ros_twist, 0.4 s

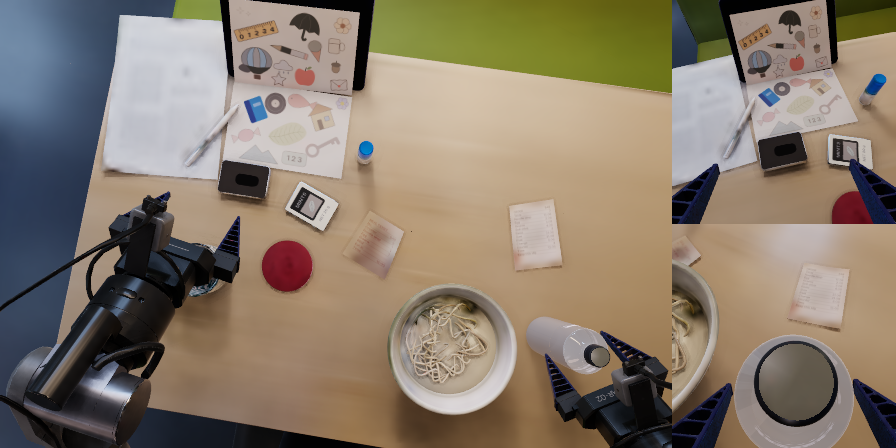R 332 -369 129, 60 38 -70, 53 -85 0, 92. L 436 217 216, 79 -13 -60, -16 -99 0, 103. Camera 407 16 904, 6 2 -100, 18 -98 -1

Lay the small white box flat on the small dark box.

right_twist: {linear: {x: 0.001, y: 0.001, z: 0.000}, angular: {x: 0.00, y: 0.00, z: 0.00}}
right_gripper: {position: 0.103}
left_twist: {linear: {x: 0.000, y: 0.000, z: 0.000}, angular: {x: 0.00, y: 0.00, z: 0.00}}
left_gripper: {position: 0.103}
